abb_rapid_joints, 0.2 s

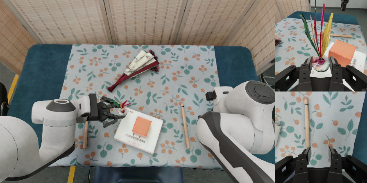R joints -3 -20 -3 -159 -2 139 -53, 368 -287 170, -1 0 -100, 7 -100 0, 38. L joints 4 0 -3 -153 -85 122 103, 415 89 153, 18 -84 -51, -98 -21 0, 36. Camera 205 1 864, 40 2 -92, 2 -100 -1
T_ROB_R: MoveAbsJ [-3.3,-20.3,-2.6,-159.1,-1.8,138.7,-53.4], vmax, fine, tool0;
T_ROB_R: g_MoveTo 37.6;
T_ROB_L: MoveAbsJ [4.1,0.3,-3.1,-152.7,-84.5,121.9,103.4], vmax, fine, tool0;
T_ROB_L: g_MoveTo 35.9;

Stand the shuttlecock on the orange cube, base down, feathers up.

T_ROB_L: MoveAbsJ [3.4,-5.2,-3.7,-156.6,-82.2,120.0,102.1], vmax, fine, tool0;
T_ROB_L: g_MoveTo 0.4;
